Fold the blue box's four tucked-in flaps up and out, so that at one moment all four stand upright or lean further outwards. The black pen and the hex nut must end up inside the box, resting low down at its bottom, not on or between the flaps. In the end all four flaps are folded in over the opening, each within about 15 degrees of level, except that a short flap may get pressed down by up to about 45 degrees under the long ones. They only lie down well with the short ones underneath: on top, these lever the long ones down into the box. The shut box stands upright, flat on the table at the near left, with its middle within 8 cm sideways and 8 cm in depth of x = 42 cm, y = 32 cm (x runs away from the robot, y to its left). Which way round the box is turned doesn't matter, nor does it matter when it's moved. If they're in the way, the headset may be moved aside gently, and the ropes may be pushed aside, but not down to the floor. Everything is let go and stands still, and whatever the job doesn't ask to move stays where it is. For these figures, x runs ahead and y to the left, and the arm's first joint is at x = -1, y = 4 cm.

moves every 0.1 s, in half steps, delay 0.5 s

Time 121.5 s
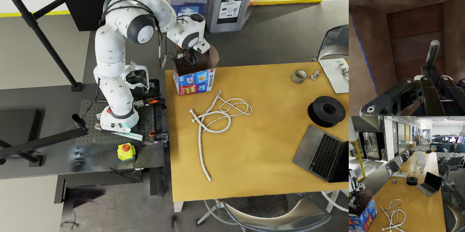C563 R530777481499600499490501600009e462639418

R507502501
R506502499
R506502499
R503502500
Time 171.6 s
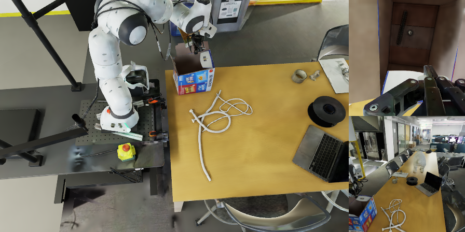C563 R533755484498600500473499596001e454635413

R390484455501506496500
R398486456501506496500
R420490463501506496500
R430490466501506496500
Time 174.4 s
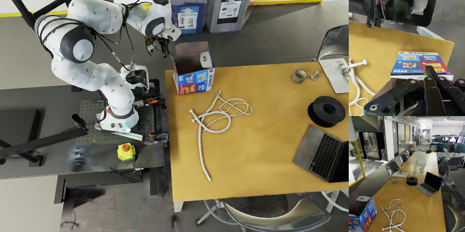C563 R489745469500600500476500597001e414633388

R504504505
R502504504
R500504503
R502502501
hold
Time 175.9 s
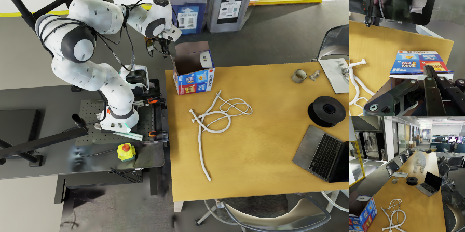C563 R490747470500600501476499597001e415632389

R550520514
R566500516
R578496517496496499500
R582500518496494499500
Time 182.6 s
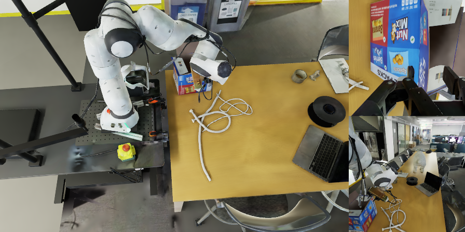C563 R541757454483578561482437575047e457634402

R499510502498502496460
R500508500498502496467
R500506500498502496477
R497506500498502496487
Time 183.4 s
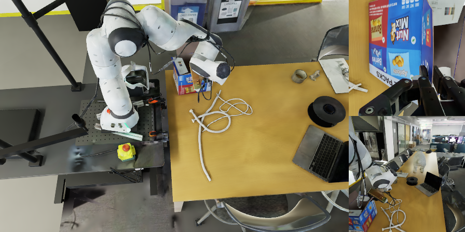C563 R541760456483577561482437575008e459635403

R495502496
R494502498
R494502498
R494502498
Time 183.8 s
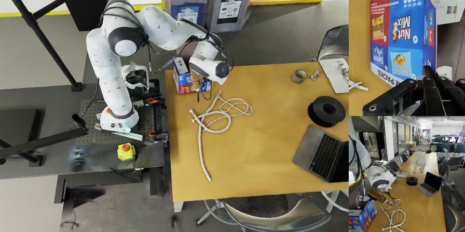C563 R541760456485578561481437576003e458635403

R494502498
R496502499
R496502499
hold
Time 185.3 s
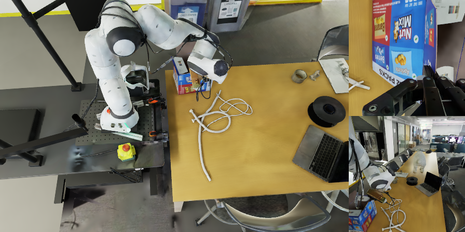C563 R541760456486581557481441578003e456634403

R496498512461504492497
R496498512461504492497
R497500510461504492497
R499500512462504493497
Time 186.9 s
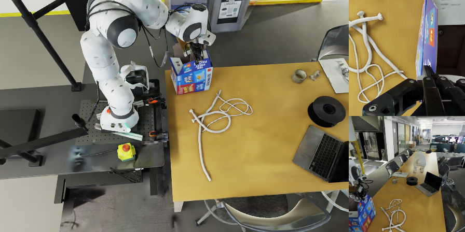C563 R535757467505599489473512596003e450633409

R521504496491508498538
R522496497492508497528
R523488500494506498519
R517488501497504498509
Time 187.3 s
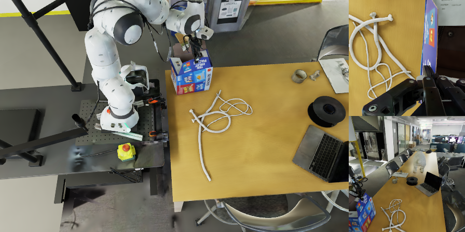C563 R535757469507597477473524593005e453634413

R512490501
R506496499
hold
R497502498
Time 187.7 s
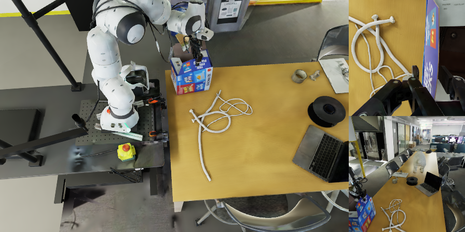C563 R536759468506596474476527593044e455635415

R497502498
hold
hold
R491500528510500503500
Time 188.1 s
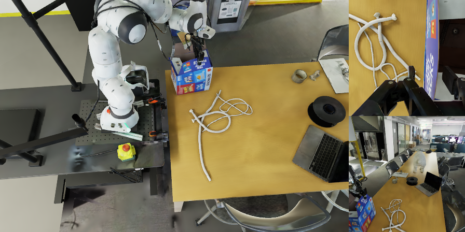C563 R538758469507596473477528593045e456636415

R483498558519500505500
R479496572523500506500
R483506578525500507500
R487516576527500508500
R491532567527498508500
R495542562525498507500
R497552553525498507500
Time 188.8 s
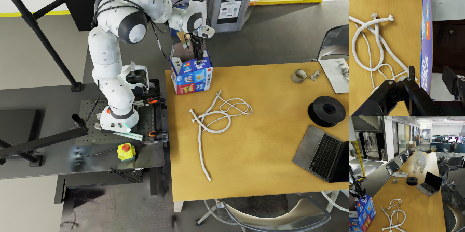C563 R536758472506597475477526594045e456636416

R497556546523498506500
R497560536523498506500
R498562529523498506500
R498544519519498505500
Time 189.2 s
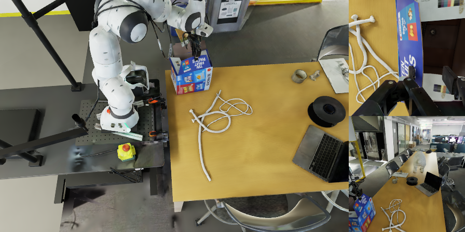C563 R533760480504599484477516596045e456636417

R499526512516498502500
R499476517512498501500
R497432523510498500500
R498398529510500500500
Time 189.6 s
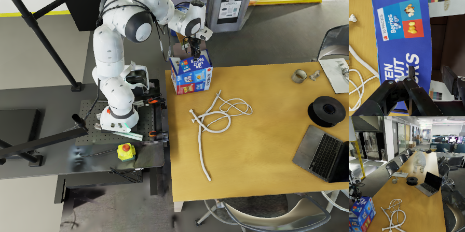C563 R533767486501600492477508597045e460638420

R493376528507500501500
R488378531502500501500
R482390536497500500500
R473422550488500499500
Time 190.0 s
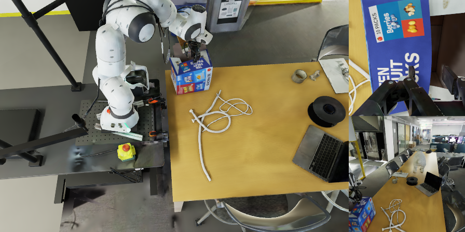C563 R533771487500600496476504597045e461639420

R473450558482500496500
R477472556480500497500
R484488553480502497500
R494500546482502496500
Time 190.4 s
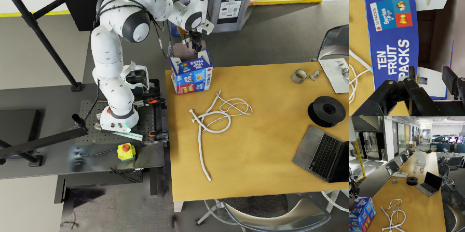C563 R534755492501600497476503597045e457637418

R499504540485502496500
R500504536487500497500
R499502530488500499500
R498498529490500497500
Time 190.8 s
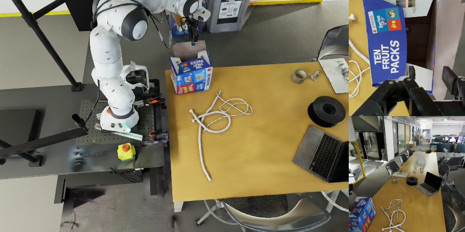C563 R529746498503599489475512596045e455637419

R498498529491500498500
R496498528491500498500
R496498525493500499500
R498500519
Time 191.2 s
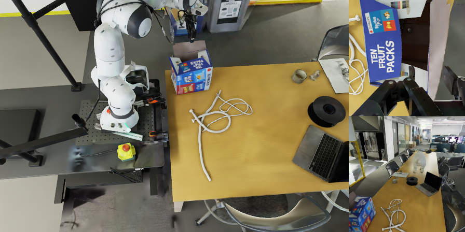C563 R527747503505598481476520595045e458639424

R501500516
R501500511
R501498508
R499498507
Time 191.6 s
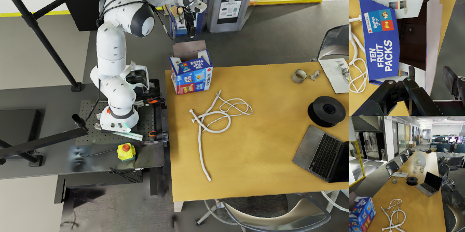C563 R527747506506597476476524594045e459641427

R499498507
R499500507
R499500504
hold
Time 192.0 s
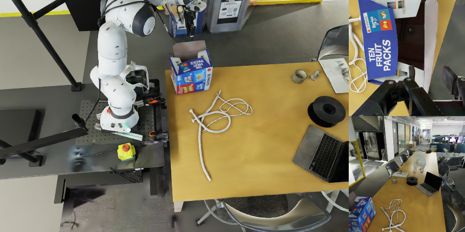C563 R527747507506597475476525594045e460642429

hold
R502500497
hold
hold
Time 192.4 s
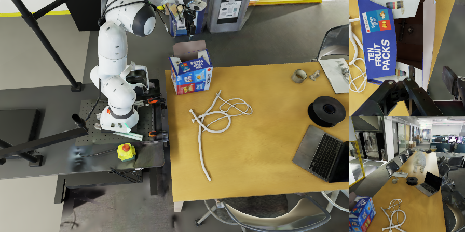C563 R526747508506597475476526594045e460642429

hold
hold
R487518497
R475536493503496500500
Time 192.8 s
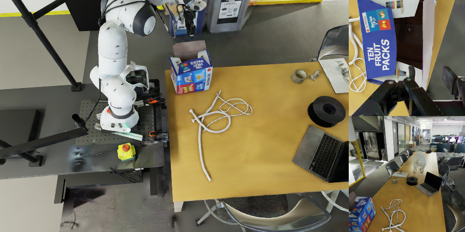C563 R527747508506597475476526594045e460642430

R475536493
R482546491
R490548490
R494548488
R496538492
R501534493
R502528494
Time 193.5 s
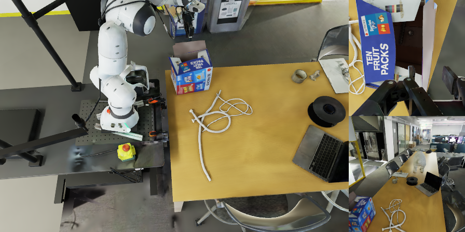C563 R524751507505596474475527593045e460643430

R504528495505500496500
R504528495
R502528497
R502528497
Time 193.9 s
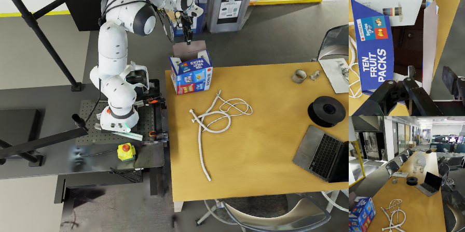C563 R523756506505596474475527593045e460643430

R502528497
R502522497505500496460
R502516497505500496460
R501510498507500498460
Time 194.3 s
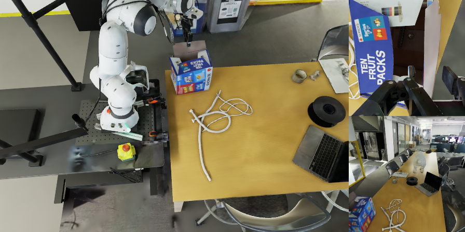C563 R523759505505596473475527593045e461643431

R501508498507498498470
R500506500506500499479
R501506498506500499490
R500504497504500498493
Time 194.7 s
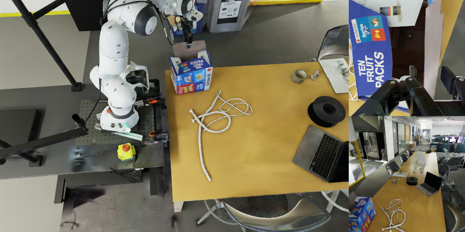C563 R523761504505596473475527593036e461644431

R500504497504500498493
R500504497504500498493
R500504497
R500504497
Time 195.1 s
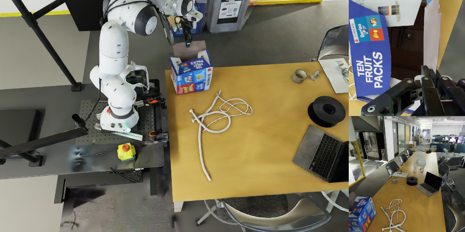C563 R524762505506596474475527593008e461644431

R500504497
R500504497
R500504497
R500504497
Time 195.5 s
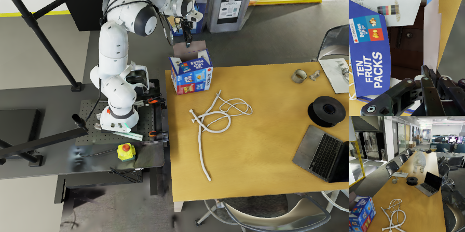C563 R524762505506597475475526593007e461643431

R500504497
R500504497
R500504497
R500504497
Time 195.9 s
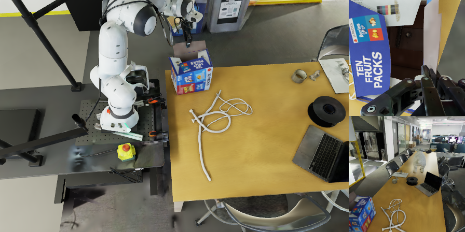C563 R524762505507597476475525593007e461643430

R500504497
R500504497
R501504493512500504493
R501504488522500507493
R501504483531500512493
R498504480537498514493
R494504478539498515493
R493506477541496516493
R490506477539496515493
R490506477539496515493
R489508479539496515493
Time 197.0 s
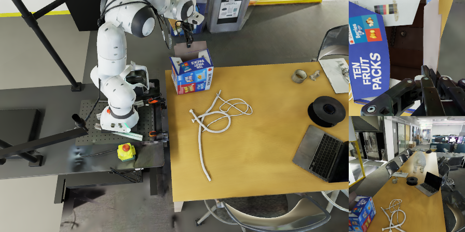C563 R525762504505599486475515596007e460641426

R489508479539496512493
R488506483525494510493
R486506489515494507493
R484504495506494505537
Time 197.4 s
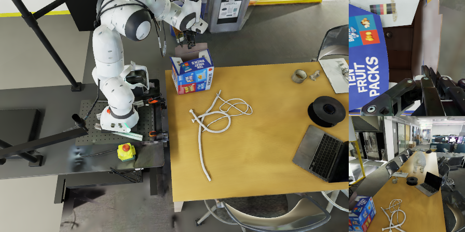C563 R526761502499600507476493597007e457638420

R483504502505494504537
R484504505504496505534
R486496512505496504525
R492492514503498502515
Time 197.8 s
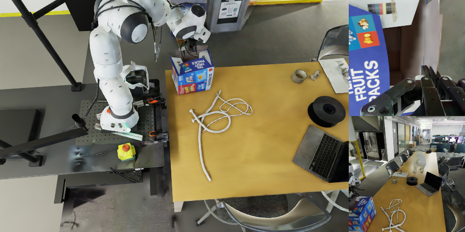C563 R527762499495597524477475594007e456636416

R496490512503498502506
R499492507
R502492504
R503494502
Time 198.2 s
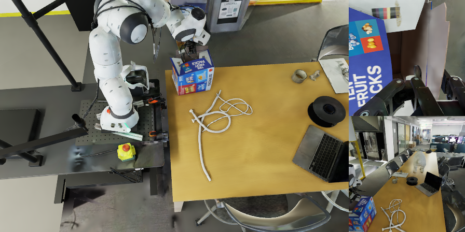C563 R526764497494597525476474593034e456636415

R502496501
hold
hold
hold
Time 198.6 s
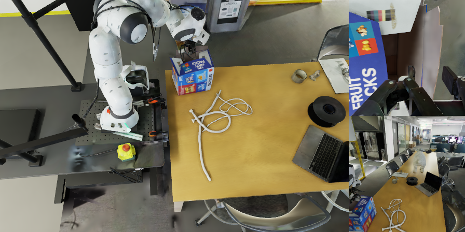C563 R525763498493596527475473593045e456636415

R505496471488500499500
R514492443481500495500
R519490434478500493500
R520500432476502492500
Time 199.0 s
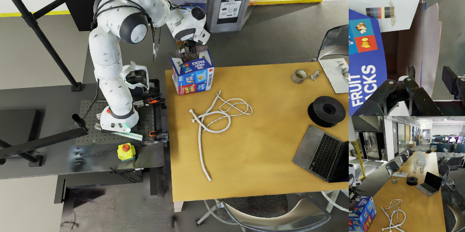C563 R525762499493596527475472593045e456636415

R516510437476504492500
R510514452482504494500
R506524457482504494500
R505528461482502494500
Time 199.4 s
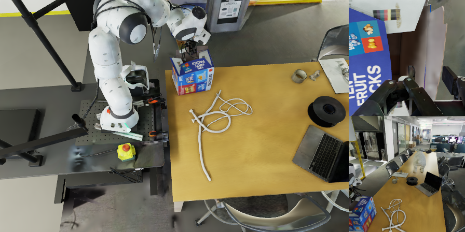C563 R526762496492597523474476593045e455636415

R505532461482502494500
R505528471486502495500
R504530475488502496500
R503530480488502496500
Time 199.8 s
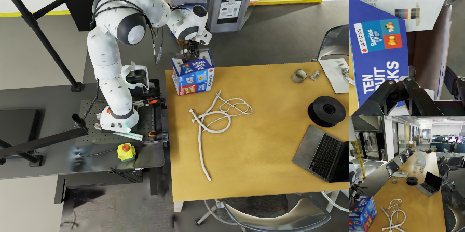C563 R528762489495599515473484595045e455635414

R505532481488502496500
R504534482486502495500
R504536482486502495500
R504532485489502494500
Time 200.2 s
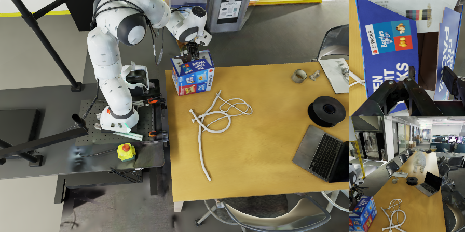C563 R529764485496599510473489596045e455635414

R503526490491502495500
R505520494494502495500
R504516495494502495500
R505514496496502495500
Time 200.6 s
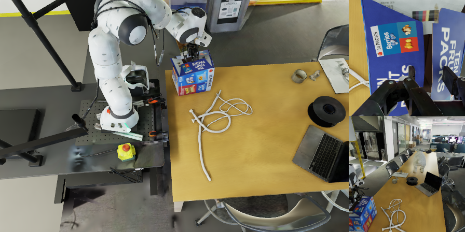C563 R529766484497600507473493596045e456636414

R505514496496502495500
R504512498
R503510500
R504508501
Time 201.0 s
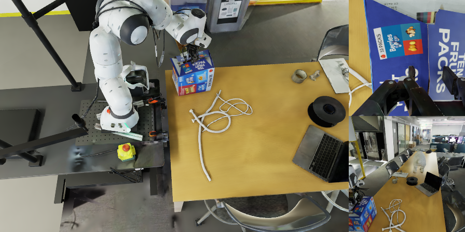C563 R529768483497600505473495596045e457636415

R503504500
hold
hold
hold
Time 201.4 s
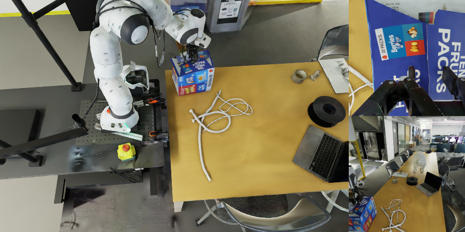C563 R529769482498600503474497596045e457636415

R498456499
R498412499
R491370485500500500540
R478340473499500502540
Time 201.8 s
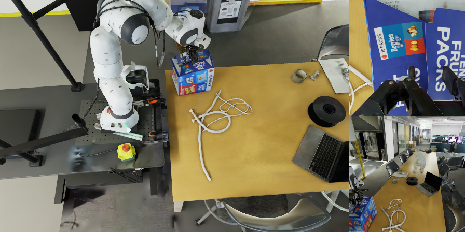C563 R529770482499600503474497597045e457636415

R466330459498500503540
R457330451499498504530
R451336449501498506521
R448342449502498507512
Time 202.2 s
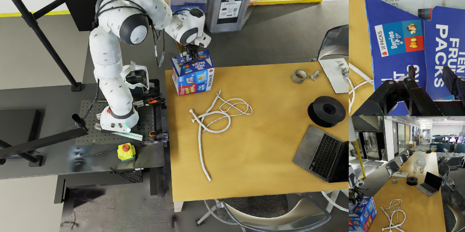C563 R530766482500600503474497597046e455635414

R456386466504496508500
R465430480504496508500
R475468493504494508500
R477488500503494510500
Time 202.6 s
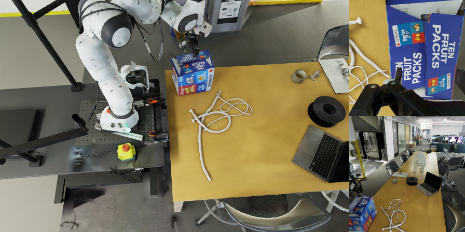C563 R528744477502600501475499597081e443631406

R479494501503496510500
R480494502503496510500
R486492502504496508500
R492490501
